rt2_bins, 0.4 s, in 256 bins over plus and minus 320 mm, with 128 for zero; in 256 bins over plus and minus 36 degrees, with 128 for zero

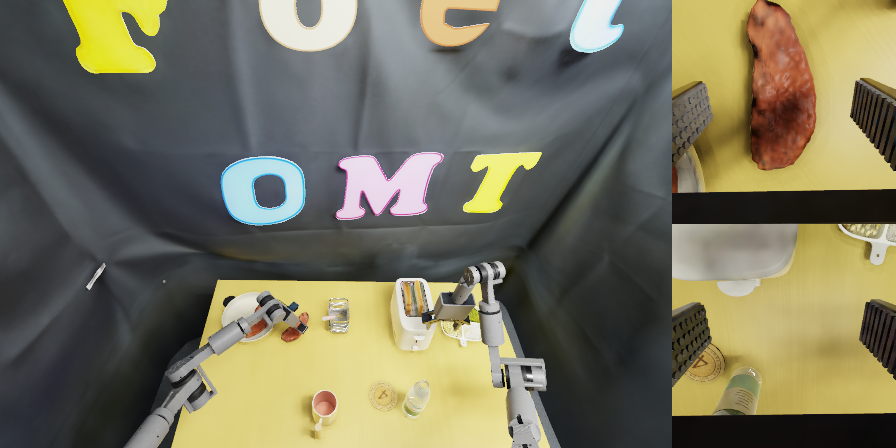R 521 -391 225, 8 -1 -100, -3 -100 0, 81. L 622 106 65, 27 -22 -94, -63 -78 0, 79. Camera -51 -6 1287, 70 -3 -71, -1 -100 3

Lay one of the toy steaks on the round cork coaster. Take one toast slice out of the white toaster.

0 132 132 129 127 126 133 0 128 128 128 128 128 128 0
